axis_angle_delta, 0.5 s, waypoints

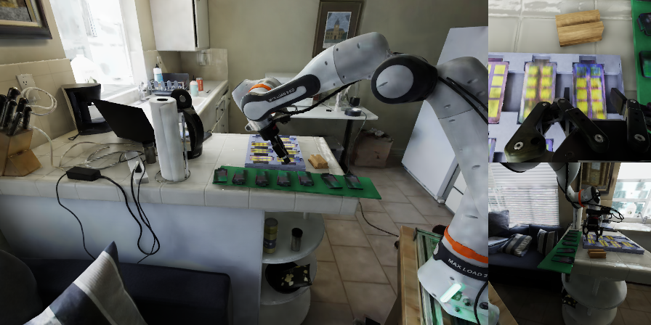R 581 -139 33, -51 -29 -81, -50 86 1, 63. Camera 225 698 460, 50 -74 -45, -83 -56 1

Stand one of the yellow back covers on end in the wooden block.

position: 0.1 0.1 -0.4; rotation: -0.29 -0.86 -0.41 1.3; gripper: 6.4
